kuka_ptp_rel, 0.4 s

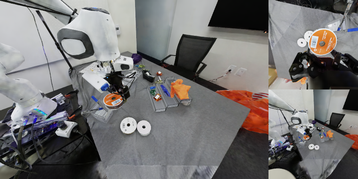R joints -34 8 -5 -130 -1 141 -49, 417 -342 196, 1 -4 -100, -15 99 -4, 88. Camera 314 -653 535, 39 62 -67, 82 -58 -6

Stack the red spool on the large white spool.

PTP_REL {A1 -2.43, A2 10.38, A3 0.11, A4 5.03, A5 1.89, A6 5.07, A7 -1.20}
GRIP(47.3)
